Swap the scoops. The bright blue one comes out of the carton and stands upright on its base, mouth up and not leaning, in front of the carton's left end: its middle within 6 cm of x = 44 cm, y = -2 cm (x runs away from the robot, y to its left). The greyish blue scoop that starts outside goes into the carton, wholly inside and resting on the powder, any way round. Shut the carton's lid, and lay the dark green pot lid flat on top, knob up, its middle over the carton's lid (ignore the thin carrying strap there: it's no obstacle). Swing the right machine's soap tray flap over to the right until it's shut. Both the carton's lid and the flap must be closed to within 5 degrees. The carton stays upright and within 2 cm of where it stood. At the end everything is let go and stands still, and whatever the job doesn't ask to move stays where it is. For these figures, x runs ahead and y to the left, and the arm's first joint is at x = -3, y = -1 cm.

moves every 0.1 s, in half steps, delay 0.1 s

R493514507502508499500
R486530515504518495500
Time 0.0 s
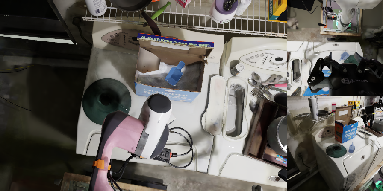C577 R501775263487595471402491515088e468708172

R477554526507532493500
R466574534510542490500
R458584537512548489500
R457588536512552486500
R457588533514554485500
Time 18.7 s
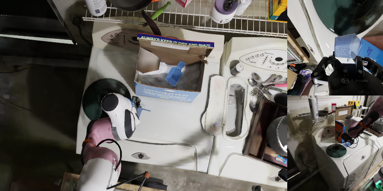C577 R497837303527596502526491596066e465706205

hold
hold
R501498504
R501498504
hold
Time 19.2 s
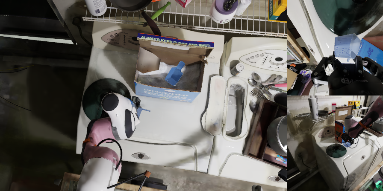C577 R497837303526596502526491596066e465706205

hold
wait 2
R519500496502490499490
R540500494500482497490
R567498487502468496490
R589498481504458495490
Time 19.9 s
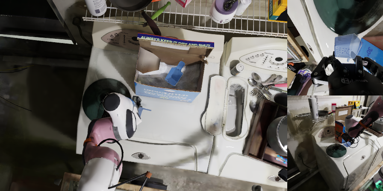C577 R500837304526597503520492598066e466706205

R575500478503464493490
R579498473504460492490
R579494473503456490490
R564492476503464490490
R573490472503460490490
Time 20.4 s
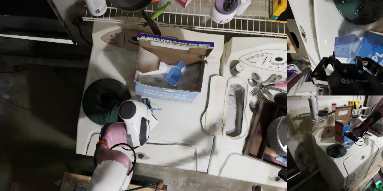C577 R513838302525596509498491600066e469706204

R578490471505456489490
R563490475504464492490
R570490470503462490490
R573490472503456490490
R557492477504464492490
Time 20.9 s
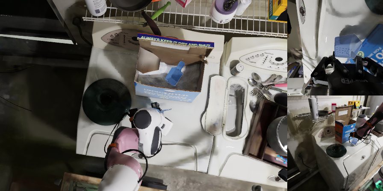C577 R526837299526595516475491596066e471706203

R557496477504466495490
R549502480502466496490
R534504486503474498490
R525512490503478498490
R515518494503480498490
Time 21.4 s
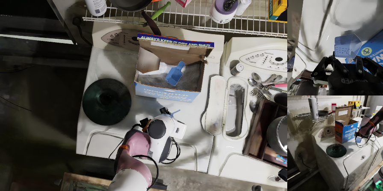C577 R538836296525594521457492590066e474706203

R509526496504484499490
R505530497503488500490
R500530497503492500490
R497522500503494500490
R496518501504496499490
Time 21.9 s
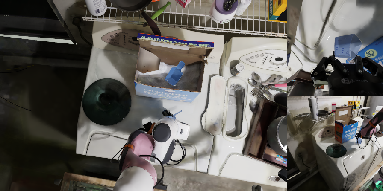C577 R541840295524594523450492586066e478707205

R497514500
R499516498
R499518498
R499518496
R499512496
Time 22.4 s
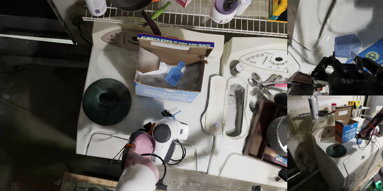C577 R540843295523594524449491586066e480708208

R500506497
hold
R499502496
R499502496502500499523
R499502496502500499523
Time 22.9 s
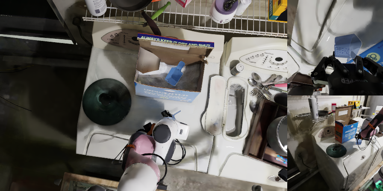C577 R540844295523594524449491585066e481708208

R499502496502500499523
R499500496502500499516
R498500497502500499507
R498498497
hold
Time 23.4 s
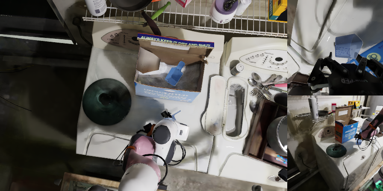C577 R541845295524594525449491585088e481708208

hold
hold
hold
hold
hold
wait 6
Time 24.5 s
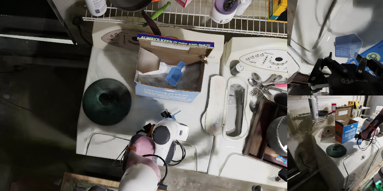C577 R541844295524594525449491585088e481708208

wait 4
R495470496
R493440493
R489398491497494502500
R482368488493488505500
R478348496490478507500
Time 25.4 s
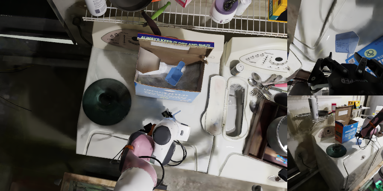C577 R541835294524594524448491585088e475707201

R479338505490470510500
R482338513488462511500
R485344520488458514500
R487350526486456515500
R489354533486456518500
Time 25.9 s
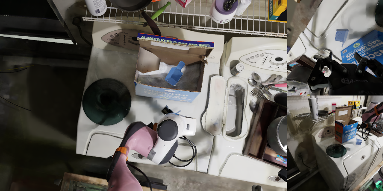C577 R539808293519596521435496576088e465706186

R489360547486456518500
R491362560486456518500
R494380588487460517500
R498398614488466518500
R504440633492474516500
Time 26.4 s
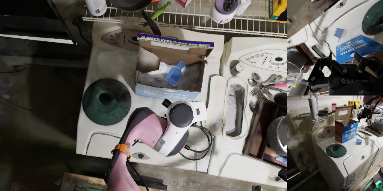C577 R538780298510598517419498559088e467706186

R509478641492482513500
R511504640494488512500
R510526635495490511500
R508534625495492511500
R506536611497494510500
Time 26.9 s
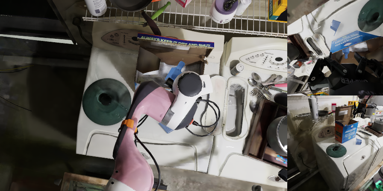C577 R541775318506599515415498553088e476707203

R503532596497496510500
R498532580499496508500
R496530567499498508500
R493530556499498508500
R492528550500498507500
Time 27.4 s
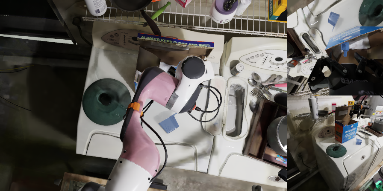C577 R543779328506599513414498552088e480709213

R492526547500498507500
R491524546500498507500
R491524546503500508500
R491526546503500508500
R490524544503500508500
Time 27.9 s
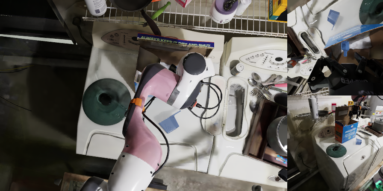C577 R544782330505599513414498552088e482710216

R490520541502498506500
R491516539503498505500
R490514537503498505500
R488514535503498505500
R488514535503498505500
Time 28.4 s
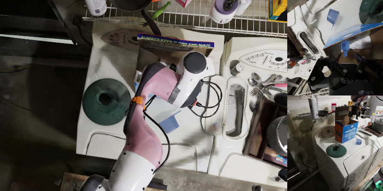C577 R544783332504599513414497552088e482711218

R492512530
R498510521
R503506510
R504500502
R503496498
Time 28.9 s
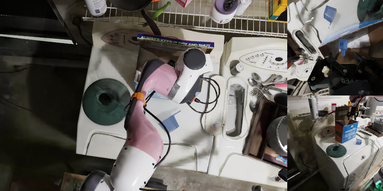C577 R543785336502599514414495551088e483712221

R499494496
R498496494
R497498495
R495500493
R495500493
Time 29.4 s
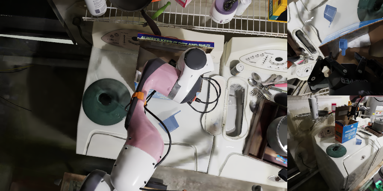C577 R543785337503599514414495551088e483712221

R497500492
R497500492
R497500492
R495500493
R495500493
R495500493
R497502495
